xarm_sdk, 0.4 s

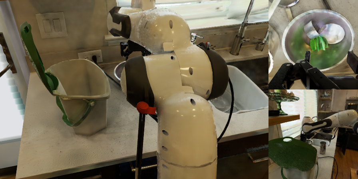R 743 -23 165, 21 5 -98, -2 100 5, 65. Camera -165 145 770, 75 -14 -64, -17 -98 1
arm.set_servo_cartesian([743.0, -22.9, 165.4, 177.0, 11.9, -179.4])
arm.set_gripper_position(661)

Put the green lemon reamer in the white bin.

arm.set_servo_cartesian([781.1, -29.7, 133.9, 174.1, 10.0, -178.9])
arm.set_gripper_position(658)
